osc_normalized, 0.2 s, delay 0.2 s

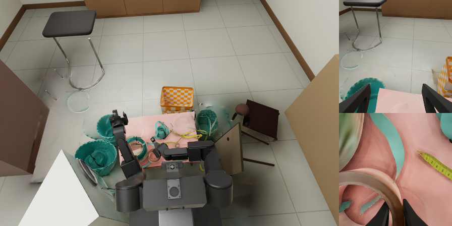R 373 88 36, 29 20 -94, 58 -81 0, 17. L 549 332 309, 94 17 -29, 18 -98 0, 63. Camera -161 7 1383, 54 -1 -84, -6 -100 -3

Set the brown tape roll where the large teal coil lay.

[0.107, -0.088, 0.189, -0.003, 0.005, -0.053, 1.00, 0.000, 0.000, 0.000, 0.000, 0.000, 0.000, -0.28]
